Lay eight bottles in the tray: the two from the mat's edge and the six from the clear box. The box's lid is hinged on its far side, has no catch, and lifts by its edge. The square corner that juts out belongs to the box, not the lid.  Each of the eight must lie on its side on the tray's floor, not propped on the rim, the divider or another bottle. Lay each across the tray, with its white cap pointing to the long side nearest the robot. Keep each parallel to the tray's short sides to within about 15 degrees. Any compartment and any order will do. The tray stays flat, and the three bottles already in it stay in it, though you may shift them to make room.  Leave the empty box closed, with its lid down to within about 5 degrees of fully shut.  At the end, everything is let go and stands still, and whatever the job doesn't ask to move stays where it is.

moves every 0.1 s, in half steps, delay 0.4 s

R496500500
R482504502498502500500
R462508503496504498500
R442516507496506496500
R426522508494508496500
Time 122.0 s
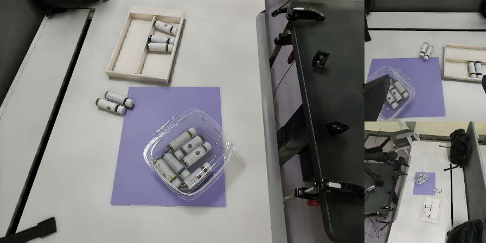C563 R525553334422562504506501600087

R412536510494508496500
R400548509492510494500
R394558509490512494500
R388570509490514496500
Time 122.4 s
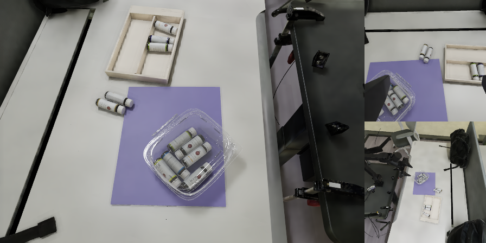C563 R517556334423564505508503600087

R386588509490514494500
R388600509492514494500
R396612509492514494500
R404622510492514494500
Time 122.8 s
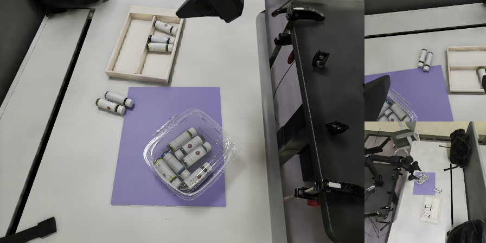C563 R497567336427568507516507598087

R414626508490512496500
R426626506492512496500
R438624504494512496500
R450614503494512496500
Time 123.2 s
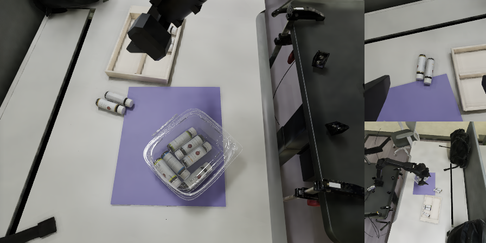C563 R475589338431572510526512596087

R464604503494510496500
R474586501496508498500
R482564502496506498500
R490538500
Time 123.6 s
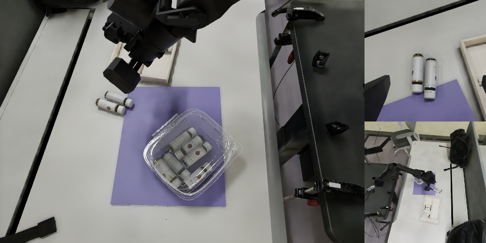C563 R462615339435575513535515592087

R496512500
hold
hold
hold
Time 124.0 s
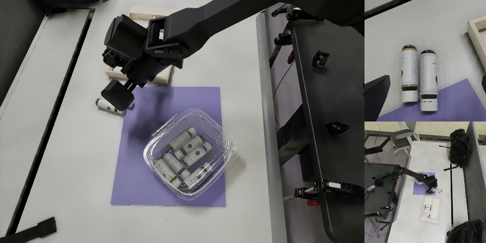C563 R458631340437577514540516590087

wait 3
R498510498500498498460
R496518496498496496460
R496518494498496496462
R496512500500498498484
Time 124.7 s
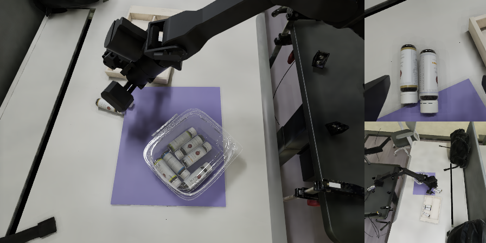C563 R457632340437577514541517590087

R494518500500500500505
R490526498
R488530500
R492518502
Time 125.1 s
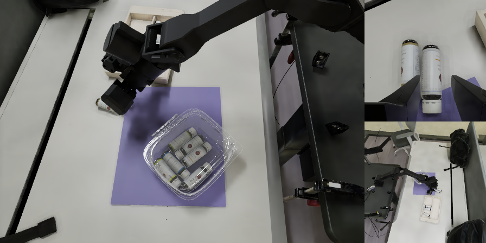C563 R457635339438578512539517590031

R498514498
R500512496
R504506506
R508498516
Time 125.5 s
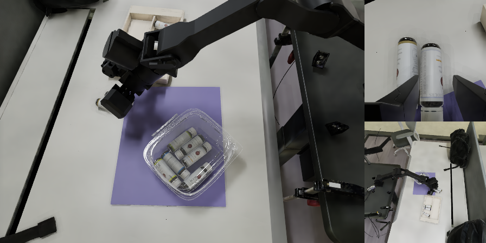C563 R455639339438578512539517590032

R506492512
R502492504
R498498494
R496504490
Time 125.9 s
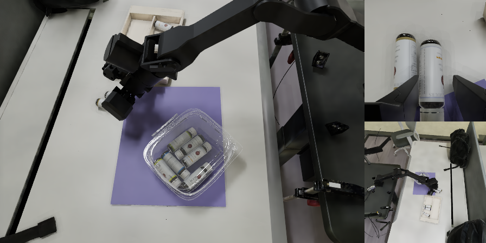C563 R455641339438578512539517590032

R496510494
R498518496
R500518496
R500512498
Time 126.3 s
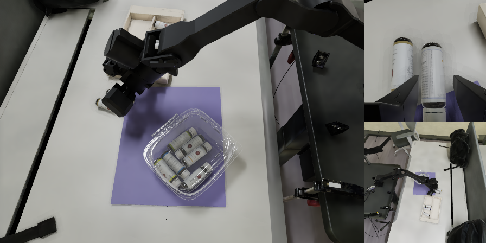C563 R455639340438578512539517590032

R500506498500500500485
R498506496500500500485
R498502496500500500495
R498500494
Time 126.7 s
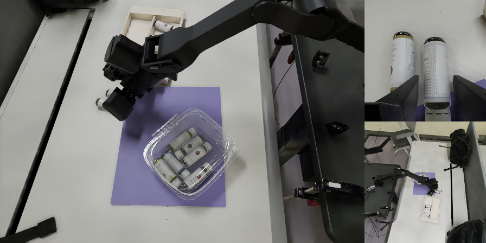C563 R455642339438578512539517590032

R502482498
R502462502
R504450502500500498507
R502440502
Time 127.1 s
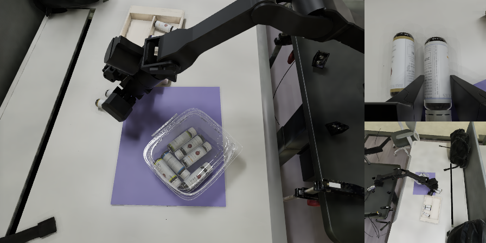C563 R454642338438577512539517590022

R500452514508492498500
R499458532516484496500
R499478524514486498500
R500492510506496500500
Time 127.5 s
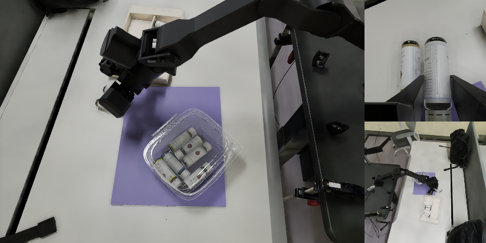C563 R455635338439578512539517590022

hold
hold
hold
hold
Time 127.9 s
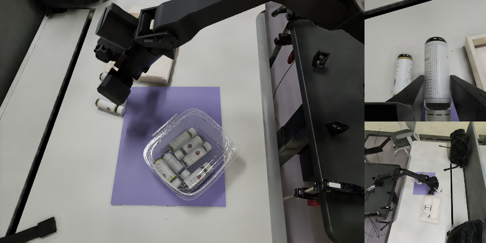C563 R454629343438578513532510594022

hold
hold
R500500516502498500500
R499504556506494498500
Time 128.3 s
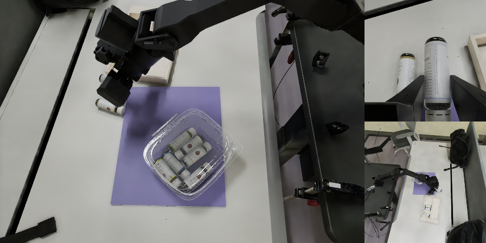C563 R454629342438578513532510594022

R501506610514492496500
R506506652520488497500
R518508675524488497500
R528508677524486495500
R534508661522486495500
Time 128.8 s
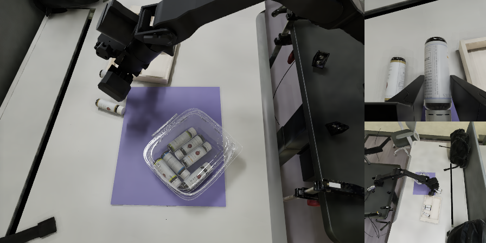C563 R454629349438578513530508595022

R533504631518490496500
R524502579512494498500
R509502528504496500500
hold
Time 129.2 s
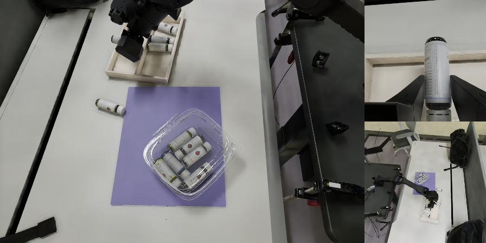C563 R458631383439577520522493597022

R498502496
hold
hold
hold
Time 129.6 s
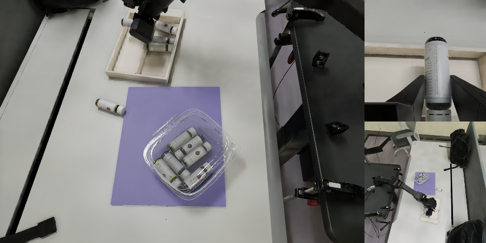C563 R462632398439576522518486597022

hold
R496504488
R493508478500502498500
R491506478
R494508490
R500516500
R500522502
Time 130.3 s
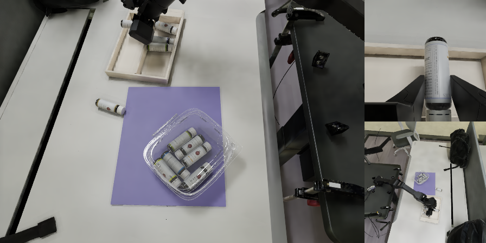C563 R461632396439576521517486598022

R500528500
R500520500
R498522498
R498522502
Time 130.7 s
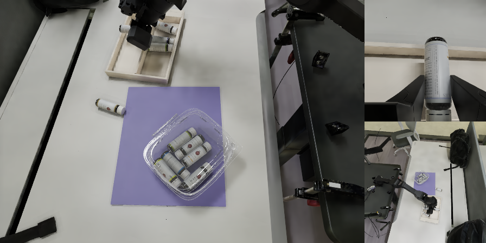C563 R460634394439576522518486597022

R500518500
R500510500
R498506498
R500506500500500500514
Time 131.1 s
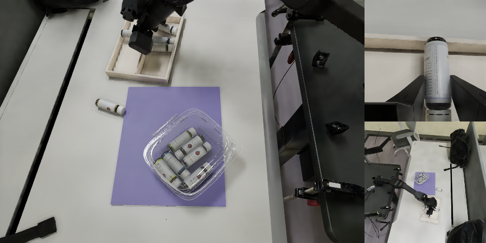C563 R460639394439576522518486597022

R500504500500500500507
R500496500
R500492500500500500494
R506464498
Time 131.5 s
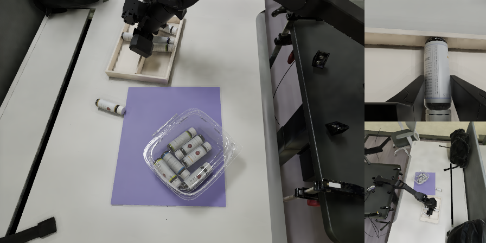C563 R460641394439576522518486597024

R510432498
R502436482492508502505
R491450464484516506506
R493482472488512502500
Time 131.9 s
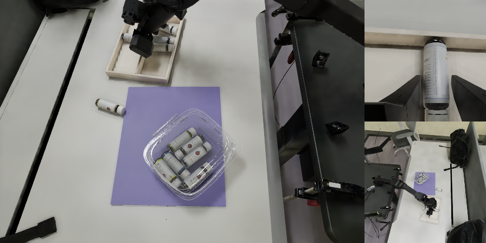C563 R461640394440577522518486597029

R496494488
hold
R502502504
hold
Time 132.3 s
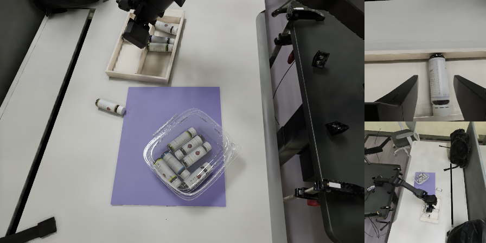C563 R460629389439577521524493597033

hold
hold
hold
R491500476498500502500
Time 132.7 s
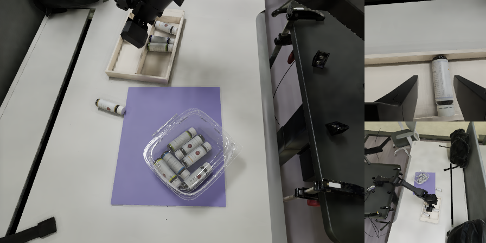C563 R460629389440577521525493596033

R472508409492504502500
R454512329486508504500
R454510273480510503500
R468510265480510505500
R485506298484510506500
R497504370490508504500
R499500448496504502500
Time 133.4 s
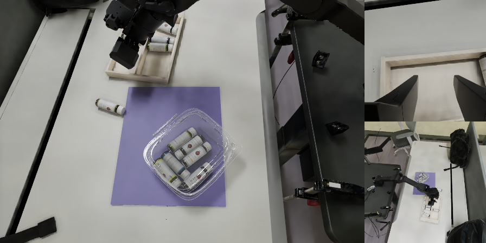C563 R454630367440578519529499596033

R500500494
R500500506
hold
hold
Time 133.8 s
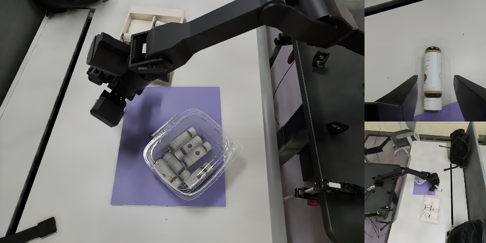C563 R452632331439578515534508594033

hold
hold
hold
hold
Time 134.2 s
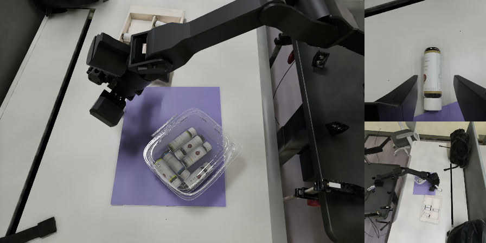C563 R452632332439578516535508593033

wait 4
R496510502
R492520500500502500500
R488522500
R486526502
R488516502
R494520498
R498524498
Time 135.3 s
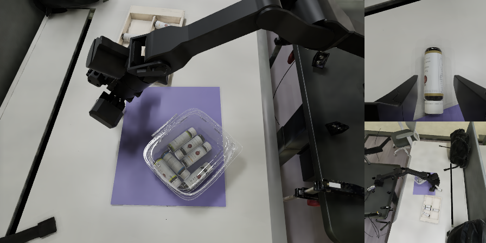C563 R451634332439577516535508593033

R500530498
R500526498
R500520498
R500510500500500500484
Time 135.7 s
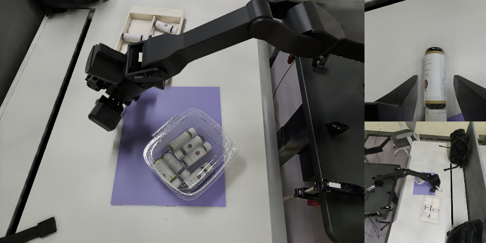C563 R449638332439577517535508593033

R500506500500500500484
R498502498500500500495
R498500496
R500480500
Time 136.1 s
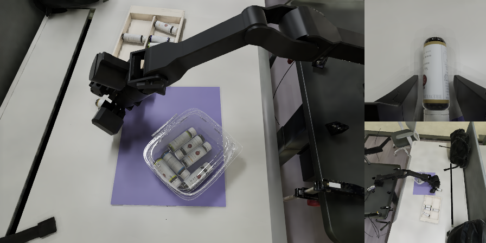C563 R449643332439577517535508593028

R502462500
R502448502500500500506
R500438502
R515436530504494498500
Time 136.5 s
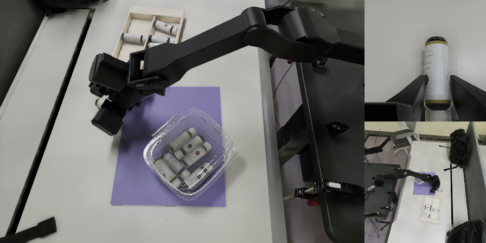C563 R449643332439577517535508593022

R528430561510486496500
R521454549508490498500
R508486514
R500502494
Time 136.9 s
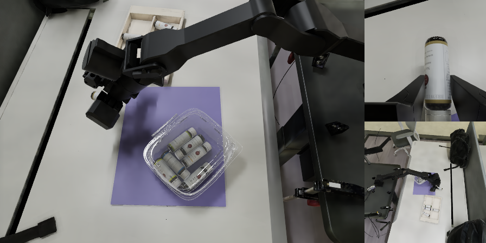C563 R449633332439578516535507594022

hold
hold
hold
hold
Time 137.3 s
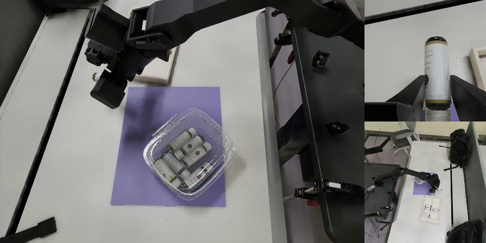C563 R452625339439578516529503596022

hold
hold
hold
R499506528500498500500
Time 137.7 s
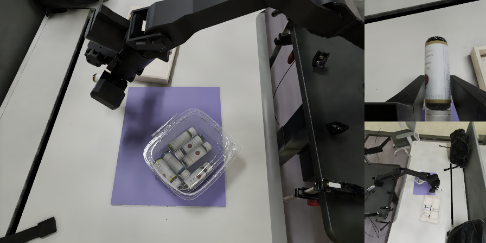C563 R452625340439578516529504595022

R504516596502494498500
R514528672504488496500
R529532715508486498500
R539528699508484500500
R533520633506488500500
R513506548502494500500
hold
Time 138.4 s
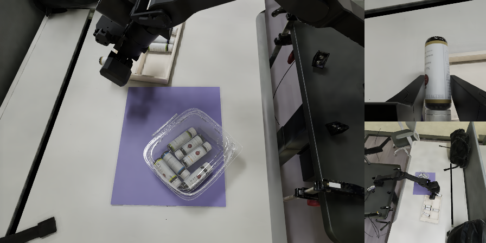C563 R454629362439578514525502597022

R498500494
hold
hold
hold
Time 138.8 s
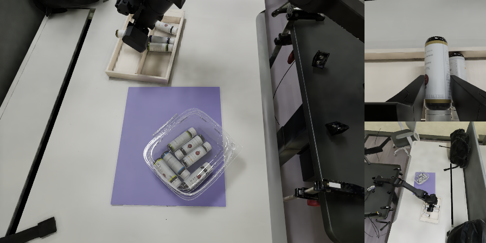C563 R459632385438578512519500598022

hold
hold
hold
hold
